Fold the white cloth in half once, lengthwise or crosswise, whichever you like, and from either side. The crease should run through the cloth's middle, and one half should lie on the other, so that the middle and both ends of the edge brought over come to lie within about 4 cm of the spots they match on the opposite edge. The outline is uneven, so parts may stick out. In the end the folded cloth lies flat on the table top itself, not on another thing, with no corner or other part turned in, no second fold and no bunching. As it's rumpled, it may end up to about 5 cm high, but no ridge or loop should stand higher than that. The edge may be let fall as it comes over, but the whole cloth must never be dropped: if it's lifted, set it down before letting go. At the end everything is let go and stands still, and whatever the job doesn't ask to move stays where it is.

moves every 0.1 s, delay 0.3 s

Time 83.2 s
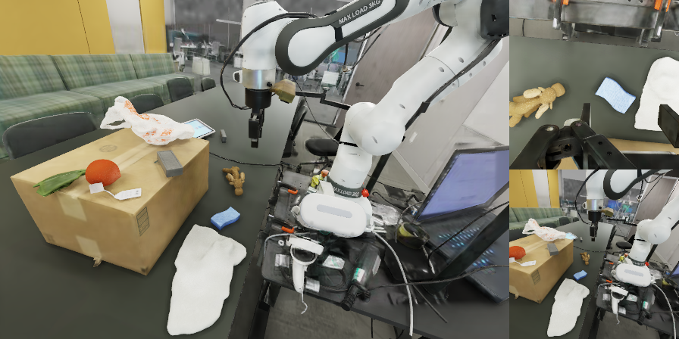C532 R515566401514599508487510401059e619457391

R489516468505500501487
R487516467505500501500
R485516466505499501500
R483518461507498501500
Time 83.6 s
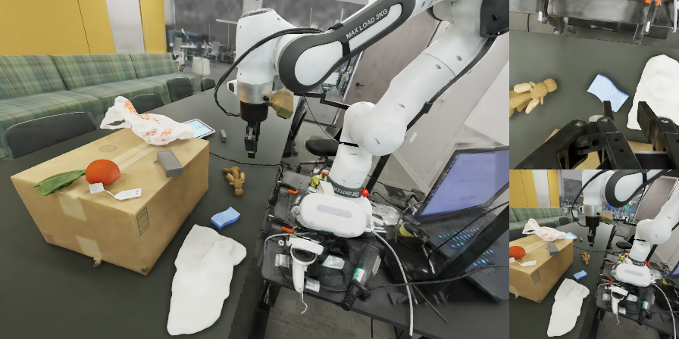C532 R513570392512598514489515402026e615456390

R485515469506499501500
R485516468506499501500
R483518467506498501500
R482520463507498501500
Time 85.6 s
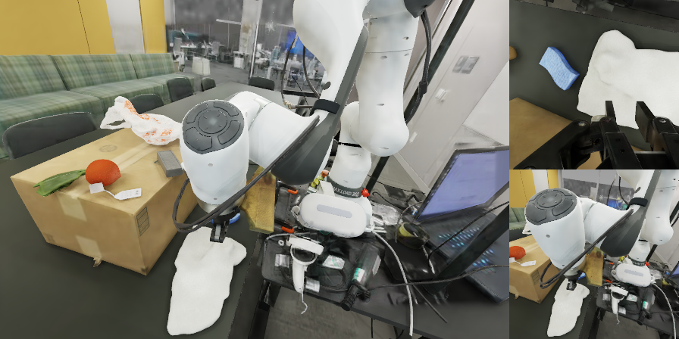C532 R500598340504591542499542409023e559463384

R485522473508500501500
R485525473508500501500
R484526473508499501500
R482529469509498501500
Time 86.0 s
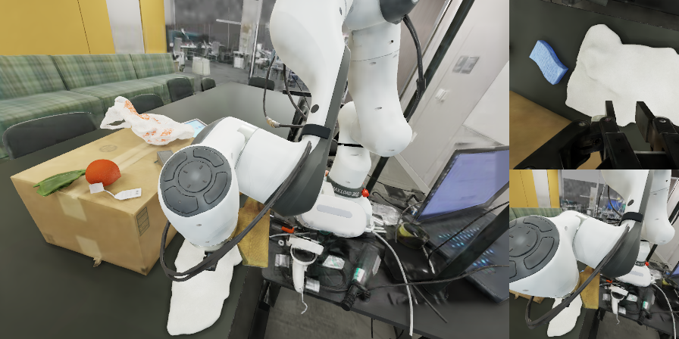C532 R498604331503588547501547412023e548471379

R485523475508499501500
R486527475508499501500
R485529475509499502500
R483532472509499502500
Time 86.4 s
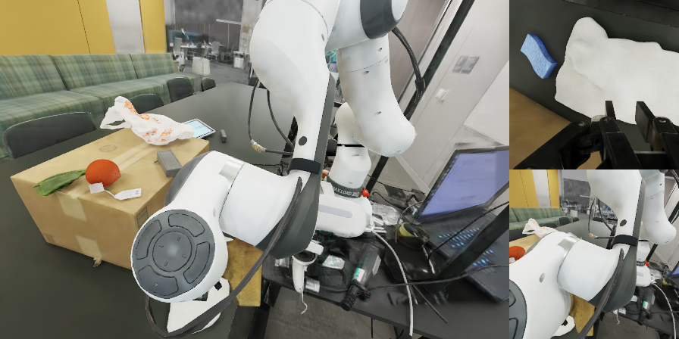C532 R496612322501585552502552415023e540481371

R486526477508499502500
R487530478508499502500
R486533480508499502500
R485535480508499502500
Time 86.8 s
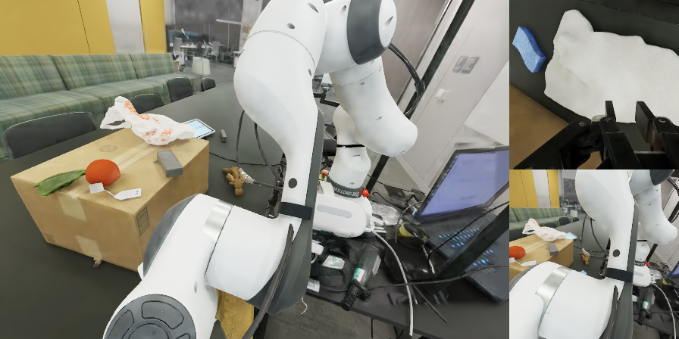C532 R494620314500582557504557418023e535492362

R487530483507499502500
R489528487505500502500
R490524492504500501500
R490520495503500501500
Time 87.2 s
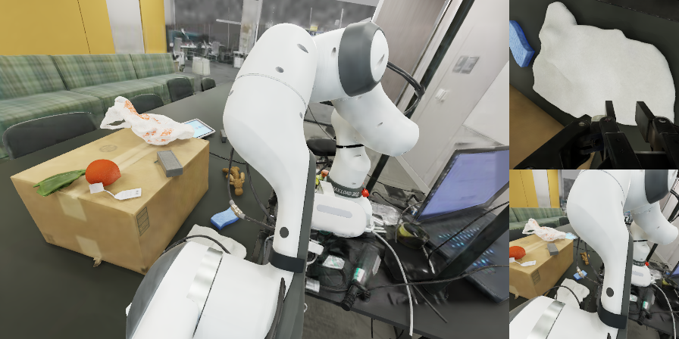C532 R492630308498579562505562421023e534504353

R490517497503500501500
R491514498
R493510499
R493508499502499501500
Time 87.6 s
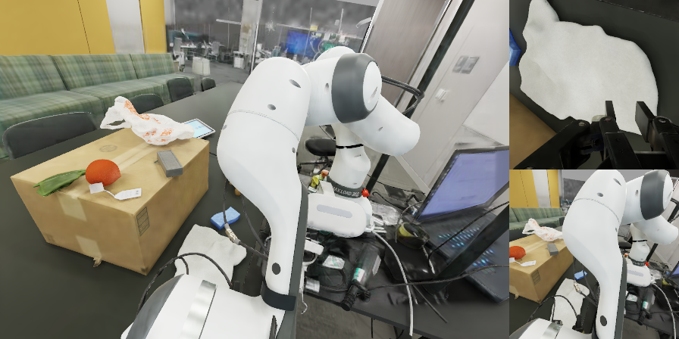C532 R491639305498578563505563422023e533513349

R494506499502499501500
R494506499502499501500
R494506500502499502500
R494505500503499502500
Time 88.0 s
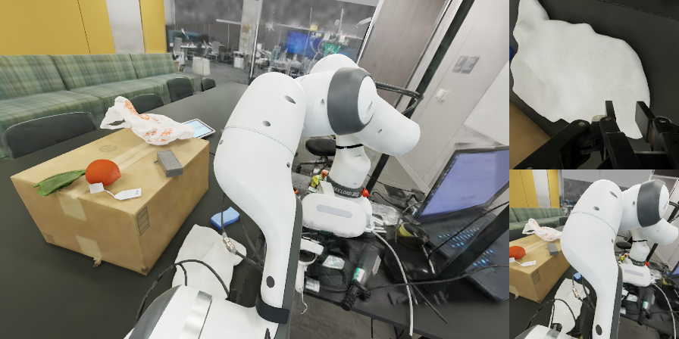C532 R491643304499578563504563423023e533517347

R494502501502498502500
R494500501
R494498501
R494497501
